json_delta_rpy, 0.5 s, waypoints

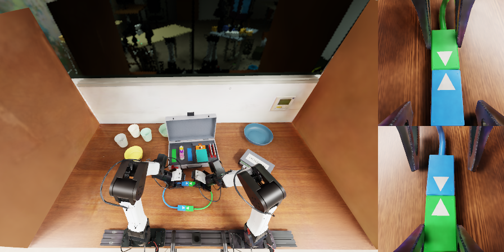R 256 5 16, 5 76 -65, 100 -6 1, 24. L 262 79 15, -6 -76 -65, -100 9 -1, 52. Camera -75 20 878, 68 2 -74, 1 -100 -2

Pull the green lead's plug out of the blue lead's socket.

{"right": {"position": {"x": 0.2, "y": -0.1, "z": -0.1}, "grip": 0.00}, "left": {"position": {"x": -1.0, "y": 0.3, "z": -0.3}, "rotation": {"roll": 0.0, "pitch": 0.9, "yaw": 0.5}, "grip": 0.00}}
